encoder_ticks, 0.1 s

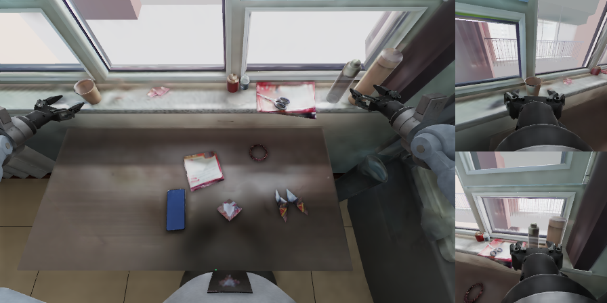R joints -108 -8 70 96 94 -12 1, 650 -441 333, 91 17 -38, 18 -98 0, 81. L joints 145 17 -93 -54 -91 -1 40, 673 579 248, 87 -32 -38, -34 -94 0, 96. Camera 150 0 906, 43 1 -91, 0 -100 -1
823,1962,2844,3138,3121,1908,2057,81,3694,2239,994,1437,1014,2040,2499,96

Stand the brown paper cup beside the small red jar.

823,1962,2844,3138,3121,1908,2057,80,3719,2285,994,1477,992,2030,2499,95
